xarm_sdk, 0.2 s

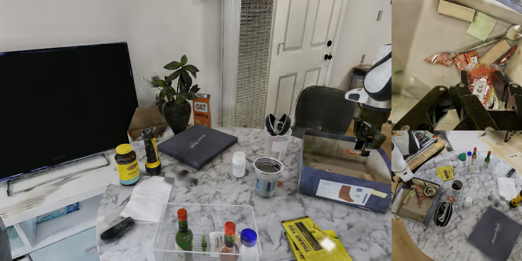R 364 -272 167, 0 -1 -100, -63 77 0, 38. Camera 280 603 606, 64 -62 -45, -71 -71 -3
arm.set_servo_cartesian([364.3, -271.7, 167.2, -179.8, -0.3, -140.7])
arm.set_gripper_position(368)

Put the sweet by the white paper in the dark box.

arm.set_servo_cartesian([361.3, -265.1, 85.1, -180.4, 0.1, -140.8])
arm.set_gripper_position(243)
